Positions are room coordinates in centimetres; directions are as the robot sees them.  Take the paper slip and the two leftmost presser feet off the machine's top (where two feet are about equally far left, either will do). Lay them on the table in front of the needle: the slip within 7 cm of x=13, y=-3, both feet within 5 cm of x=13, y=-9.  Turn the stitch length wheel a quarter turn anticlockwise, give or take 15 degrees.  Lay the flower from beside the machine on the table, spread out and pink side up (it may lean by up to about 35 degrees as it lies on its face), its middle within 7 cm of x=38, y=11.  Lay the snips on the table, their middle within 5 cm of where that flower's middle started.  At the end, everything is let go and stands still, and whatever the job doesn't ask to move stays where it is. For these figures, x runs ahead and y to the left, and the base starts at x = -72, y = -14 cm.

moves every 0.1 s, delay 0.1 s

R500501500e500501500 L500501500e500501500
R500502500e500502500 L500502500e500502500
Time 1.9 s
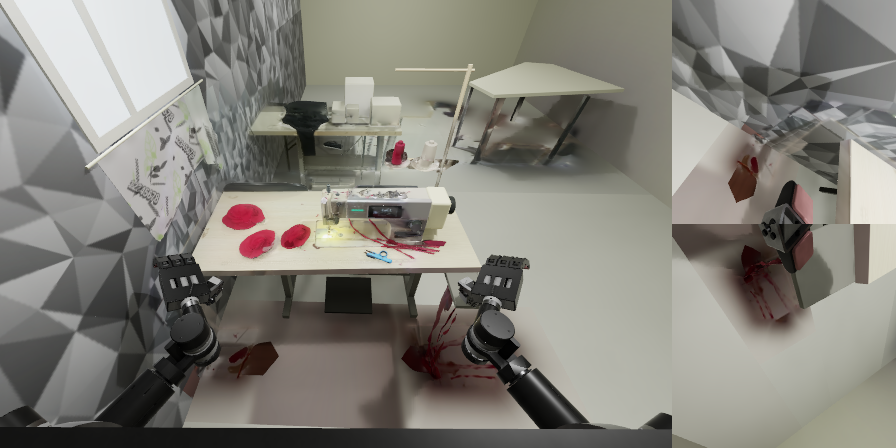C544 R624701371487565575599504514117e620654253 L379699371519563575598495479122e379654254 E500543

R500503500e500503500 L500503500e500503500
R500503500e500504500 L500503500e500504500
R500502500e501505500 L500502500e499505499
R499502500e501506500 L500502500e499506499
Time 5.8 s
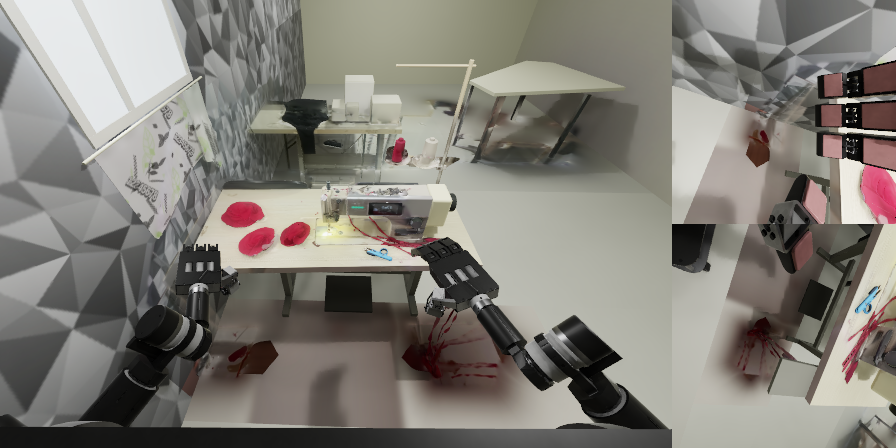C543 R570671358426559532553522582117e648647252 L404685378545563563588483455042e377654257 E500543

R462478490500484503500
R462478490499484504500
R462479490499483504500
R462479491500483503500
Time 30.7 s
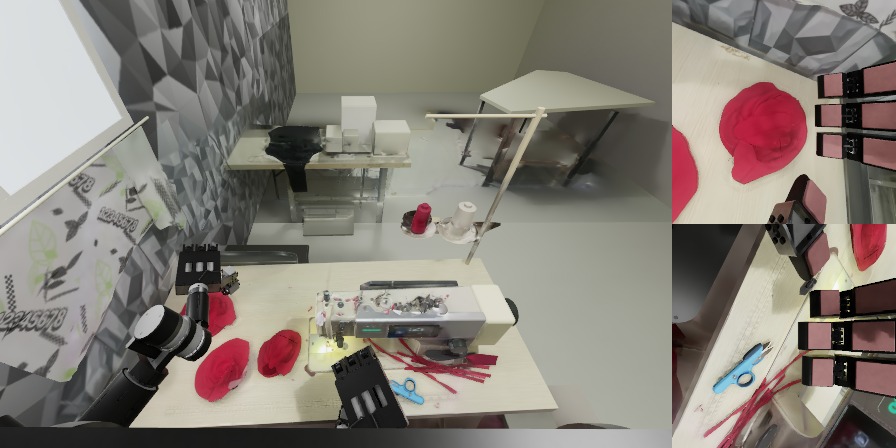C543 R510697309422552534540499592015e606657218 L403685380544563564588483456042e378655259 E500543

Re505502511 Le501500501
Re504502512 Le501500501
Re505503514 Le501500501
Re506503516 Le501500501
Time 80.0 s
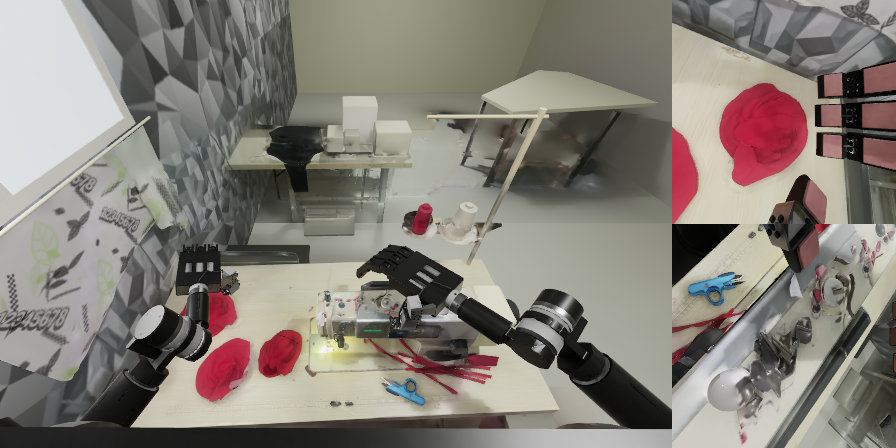C543 R538665347412547491511538592112e650645268 L403686380544563564588483456042e378655259 E500543

R501499498
hold
hold
hold
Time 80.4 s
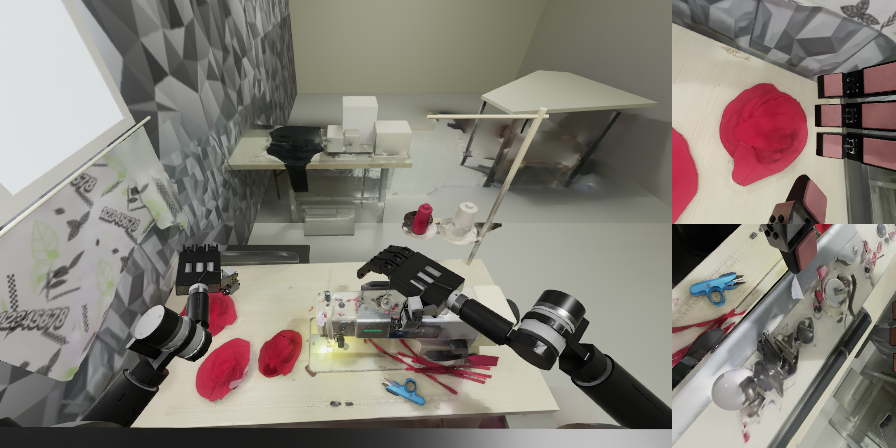C543 R538664346412547491511538592112e649645267 L403686380544563564588483456042e378655259 E500543

hold
R501496500500502500500
R502491500500504500500
R503494501500510501500
R506498502500516501500
R506500499500518501500
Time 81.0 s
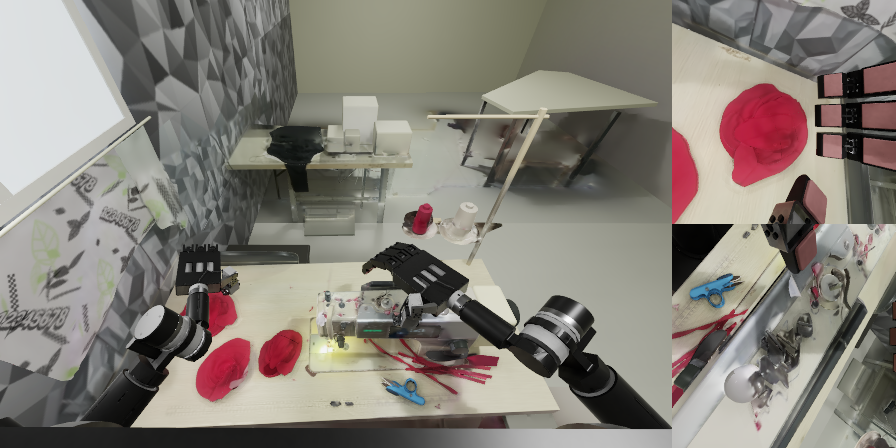C543 R540662347412547502522537590112e642649261 L403686380544563564588483456042e378655259 E500543

R505500500500518501500
R505500500499517501500
R506500500499517500500
R506500500500518500500
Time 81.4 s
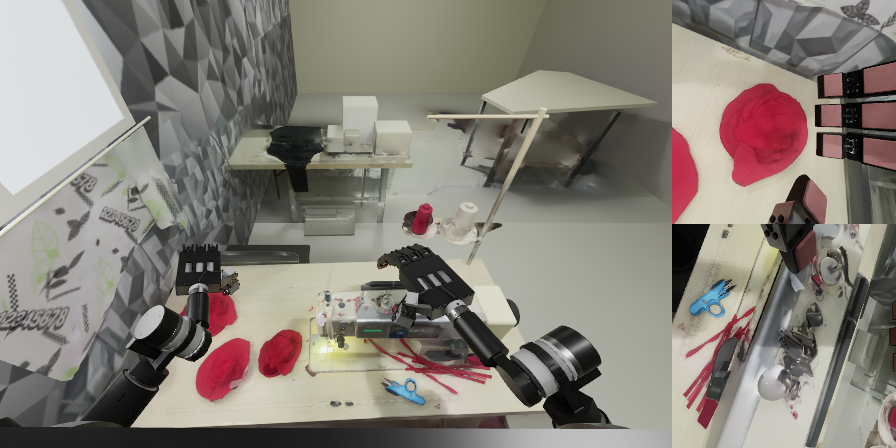C543 R543662348415547525545537581112e622657245 L403686380544563564588483456042e378655259 E500543

R505500500500518501500
R505500499500517501500
R505500500500517501500
R505501500499517500500
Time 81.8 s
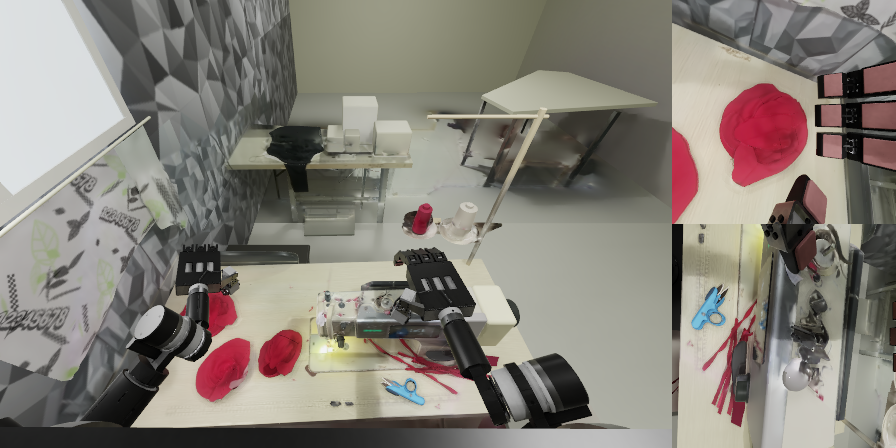C543 R547662349425546547565537566112e599656231 L403686380544563564588483456042e378655259 E500543

R506501500499518500500
R503501500500512501500
R500503499500505500500e496499503
R500504500e508504509
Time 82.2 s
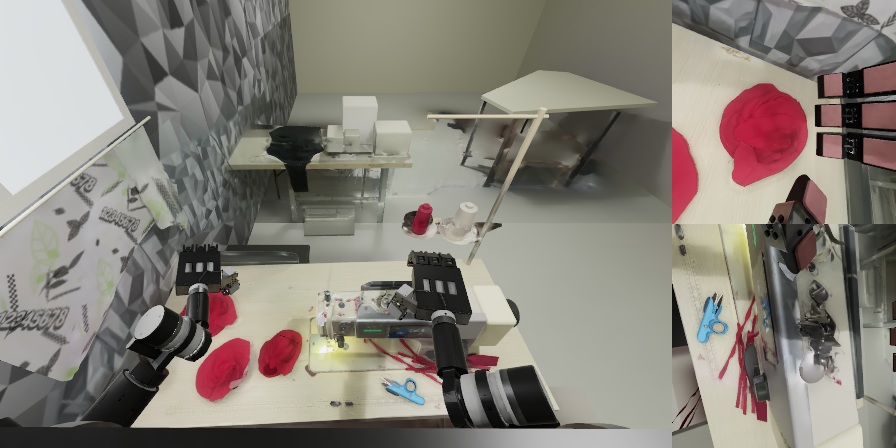C543 R549663349436546562577538551112e583652224 L403686380544563564588483456042e378655259 E500543

R500503501
R500504500
R500504500
R500503501500493500500e525509510
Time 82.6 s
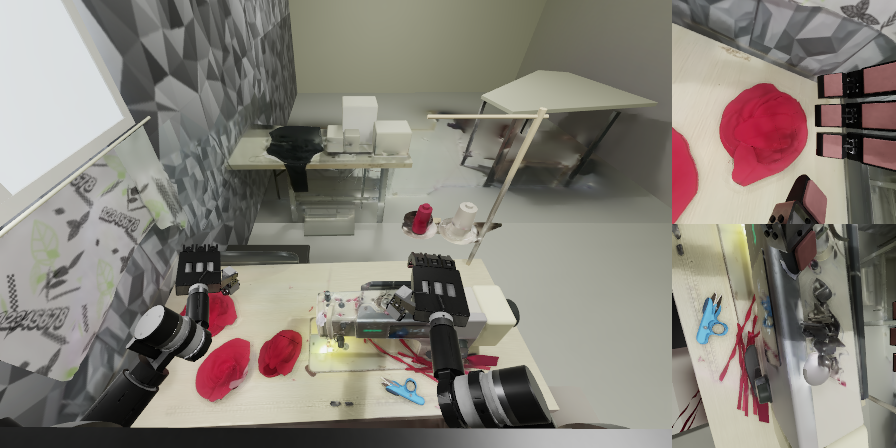C543 R548664349437546562577538551112e586653226 L403686380544563564588483456042e378655259 E500543

R501502502500486500500e544513516
R503500503500484499500
R503500503500485499500
R501500503500485500500
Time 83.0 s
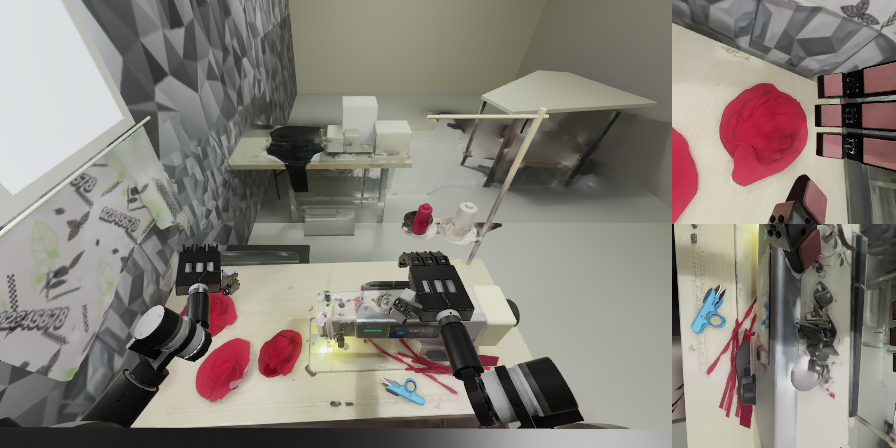C543 R548665349426546548566538565112e602657232 L403686380544563564588483456042e378655259 E500543

R498500502500485500500
R495501502500485499500
R493501502500484499500
R493500502500484500500
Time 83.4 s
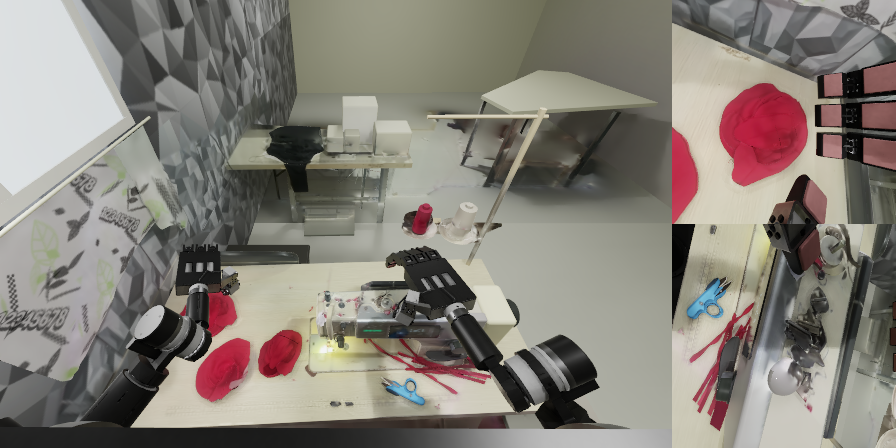C543 R545665350416546529549538578112e621657244 L403686380544563564588483456042e378655259 E500543

R493500502501485500500
R493501502501485499500
R493501501500485499500
R493501501500486499500
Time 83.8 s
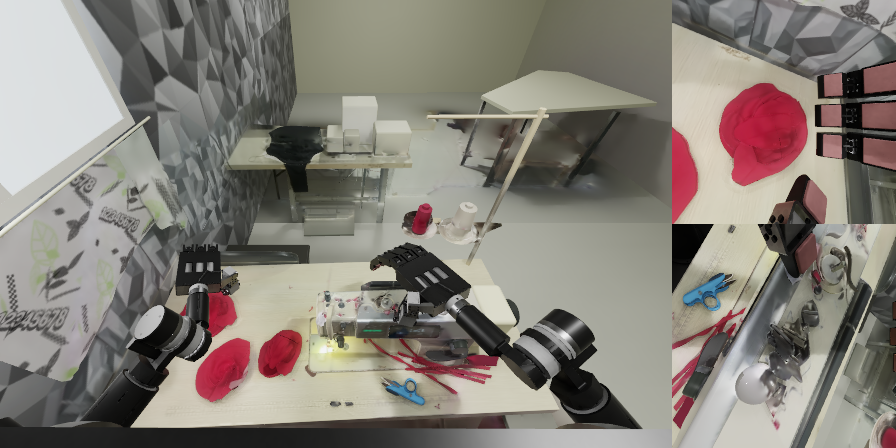C543 R541665350412546509528538588112e638652257 L403686380544563564588483456042e378655259 E500543

R493501501500486499500
R497501501500492500500
R499500501500494500500
R495501499500491499500
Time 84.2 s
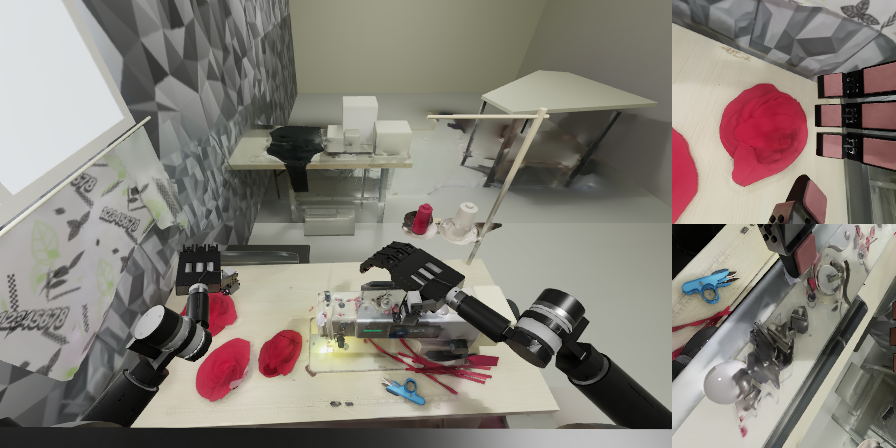C543 R539665350411546494514538591112e649645269 L403686380544563564588483456042e378655259 E500543

R498501501500494499500
hold
R500496500
R500492500
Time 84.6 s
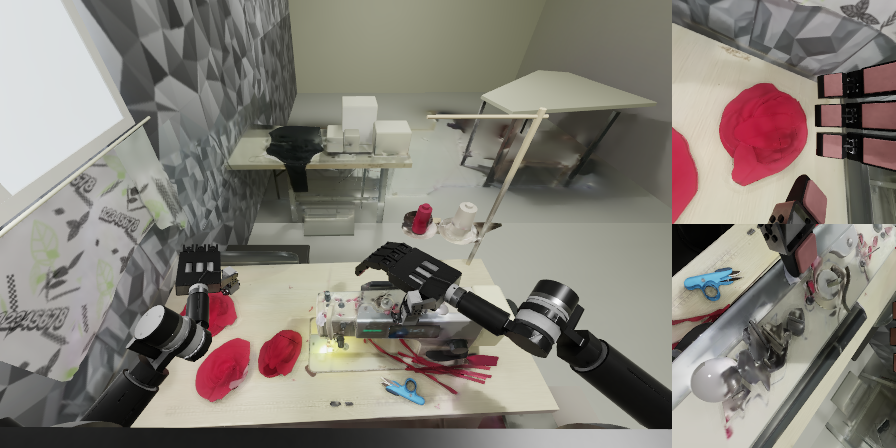C543 R538665350412547488508538592112e652641274 L403686380544563564588483456042e378655259 E500543

R498489498500503500500
R496488496500507500500
R494487494500507501500
R495491495500504501500
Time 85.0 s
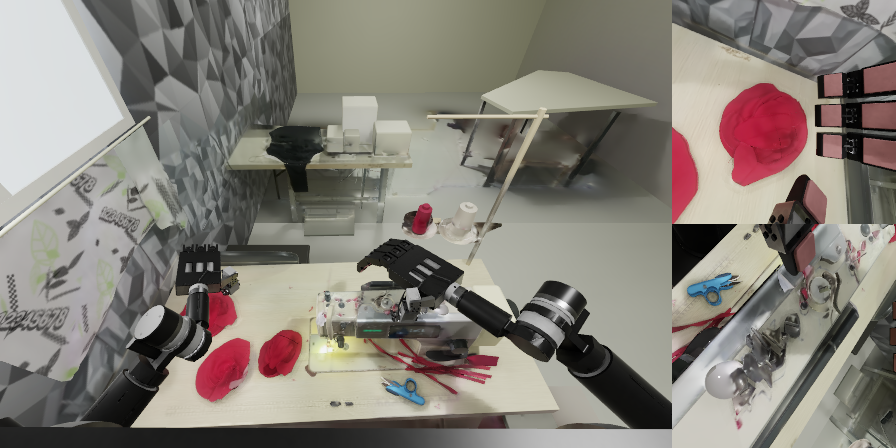C543 R537660349412547494514538591112e648644272 L403686380544563564588483456042e378655259 E500543

R497497498
hold
hold
hold
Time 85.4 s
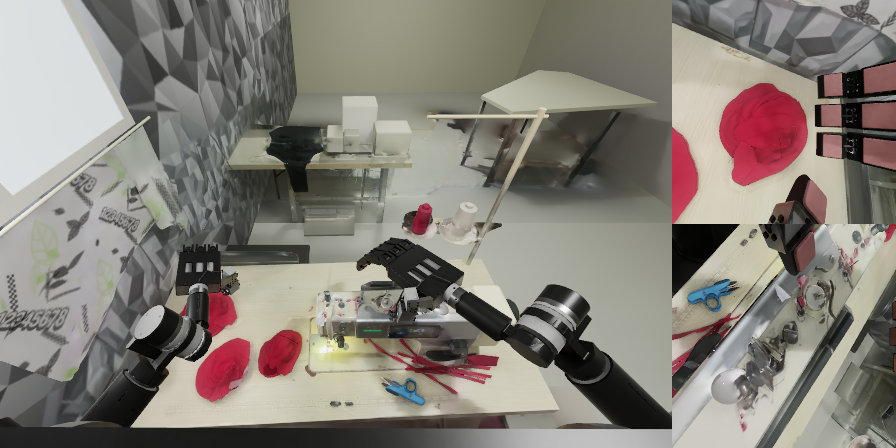C543 R536659348412547496516538591112e645647268 L403686380544563564588483456042e378655259 E500543

R502497495508502500483
R504494490515504500483
R504495485516505501487
R505495485517505501485
R505495485516504500488
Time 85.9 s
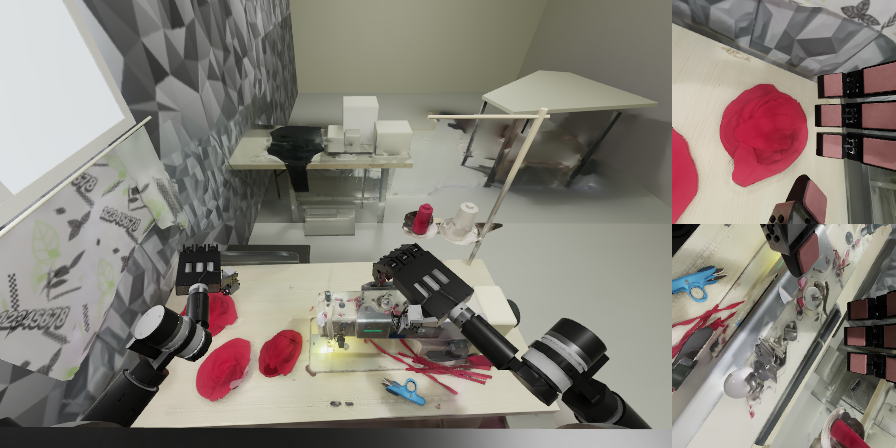C543 R538656345412545511521517596080e641652251 L403686380544563564588483456042e378655259 E500543

R505496485516504500486
R504496487516505501488e466505427
R504499487515505501485
R503505494510503501496
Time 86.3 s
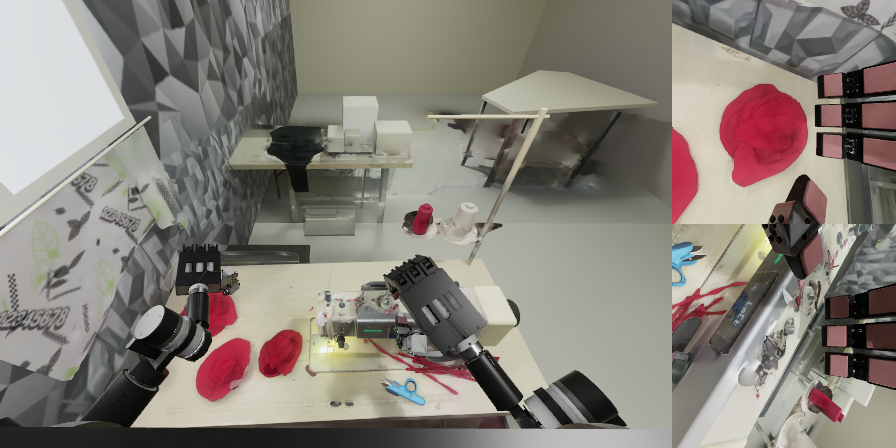C543 R540652339413540528527491596051e631656225 L403686380544563564588483456042e378655259 E500543

R502510500506502501493
R502514508503501501500e481499491
R501519512
R500513508
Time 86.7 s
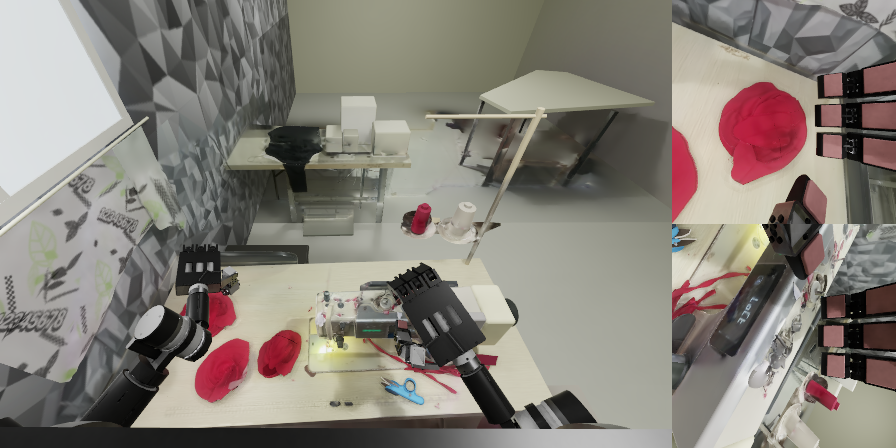C543 R540657340413536533530484594046e620655213 L403686380544563564588483456042e378655259 E500543

R500508503
R500507501
R500507500
R500504500
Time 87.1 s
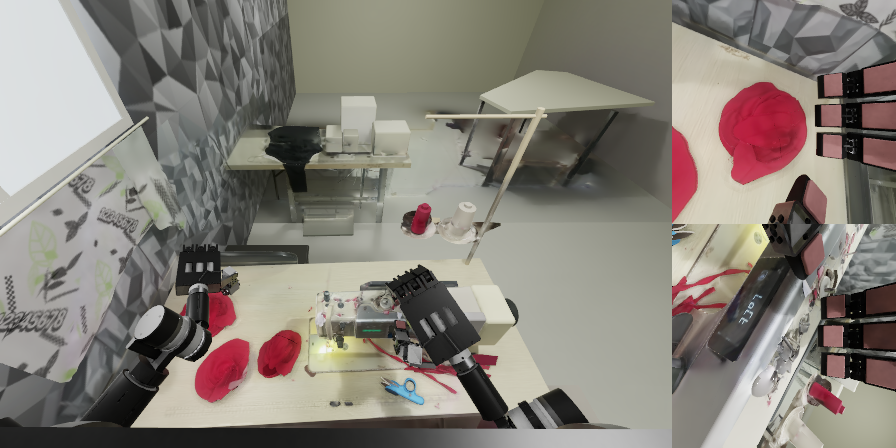C543 R540661342413536534530484594045e618655214 L403686380544563564588483456042e378655259 E500543

hold
hold
hold
R500501500
R500502501
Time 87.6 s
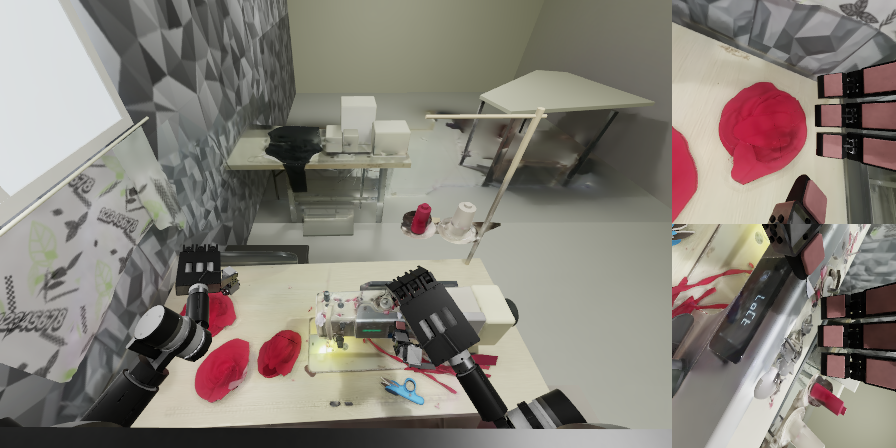C543 R540662342413536534530484594045e618655214 L403686380544563564588483456042e378655259 E500543

R500502501
R500502500
R500502500
R500502501
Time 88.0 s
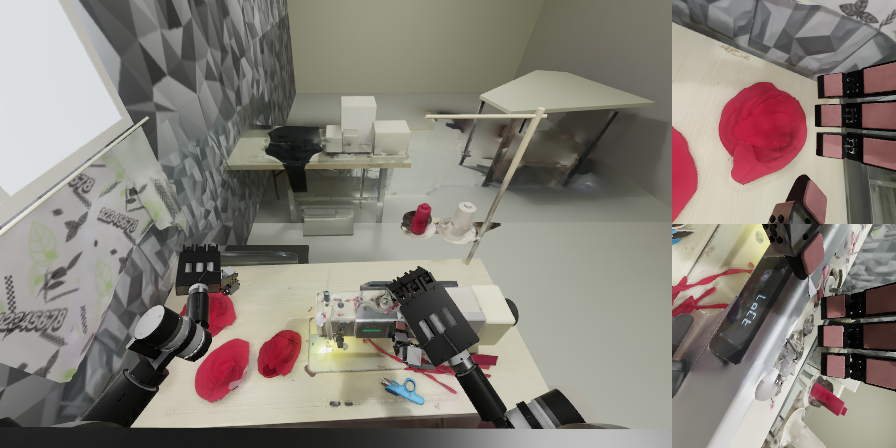C543 R540663342413536534530484594045e618655214 L403686380544563564588483456042e378655259 E500543

R499501501
R499501502
R500501502500500500494
R500500502500500500494
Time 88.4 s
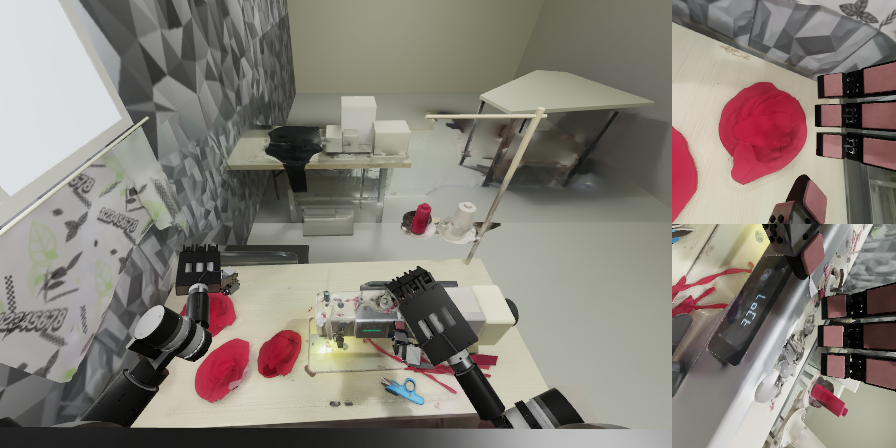C543 R540663343413536534530484594042e617655214 L403686380544563564588483456042e378655259 E500543

R500500502
R500500502
hold
hold
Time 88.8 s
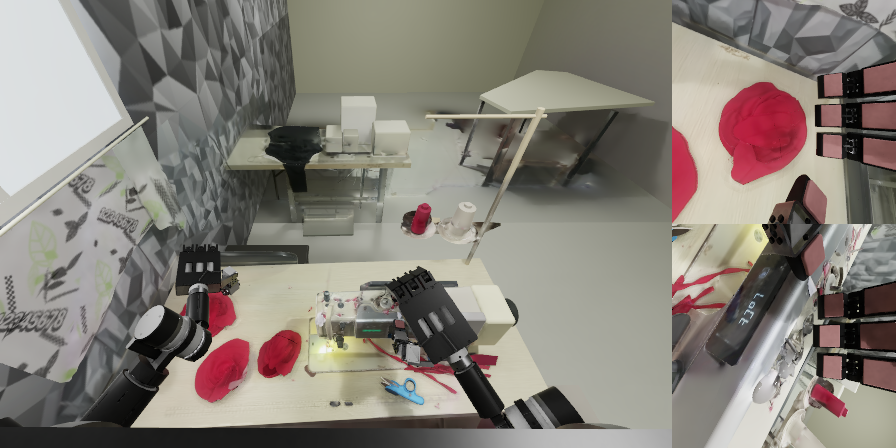C543 R540663343413536533530484594039e617655215 L403686380544563564588483456042e378655259 E500543

hold
hold
R500500500500500499494
R500500500500500499494
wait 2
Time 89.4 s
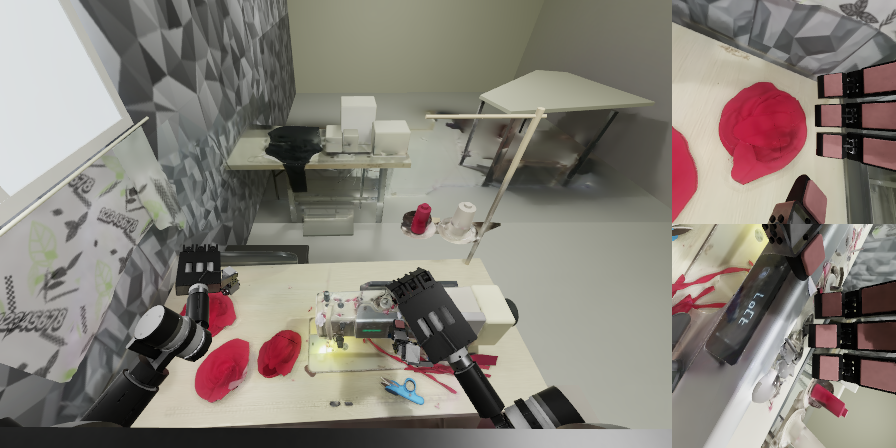C543 R540663343413537533530484594032e618655215 L403686380544563564588483456042e378655259 E500543

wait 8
R500499501
R500497501
R500496500
R500496500
R500497500
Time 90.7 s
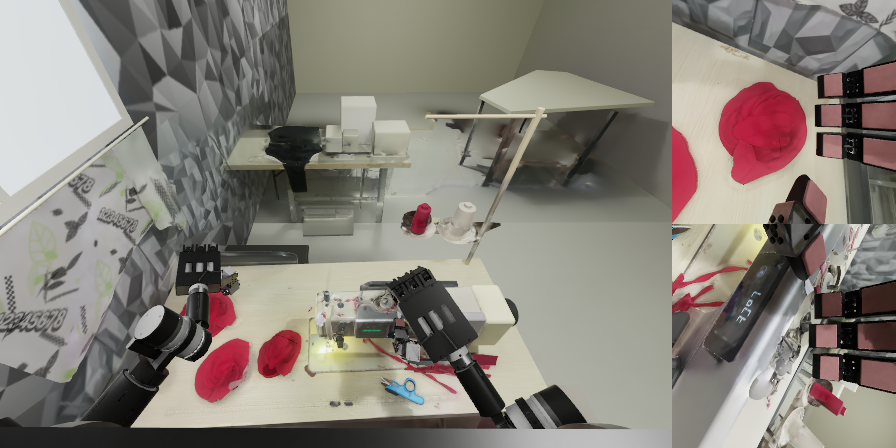C543 R540662344413537534530484594032e618655216 L403686380544563564588483456042e378655259 E500543

R500497500
R500498500
hold
hold
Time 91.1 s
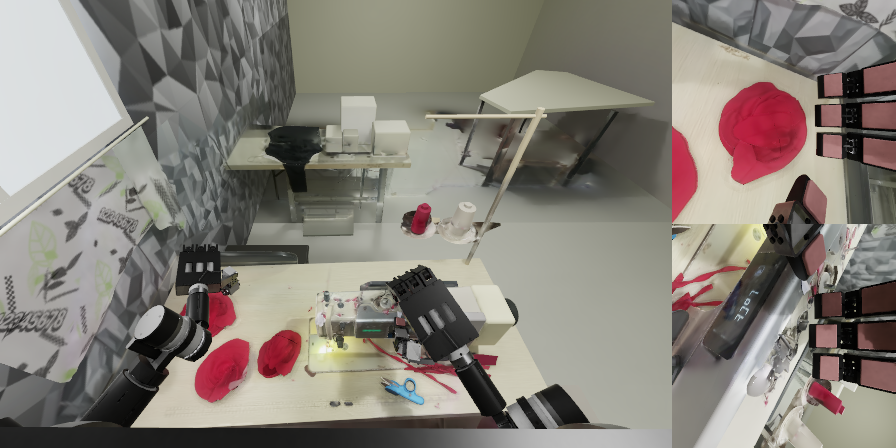C543 R540661344413537534530484594032e619655216 L403686380544563564588483456042e378655259 E500543

hold
R500501498500500500512
R500502497500500500512
R500502498
R500502500
R500503500
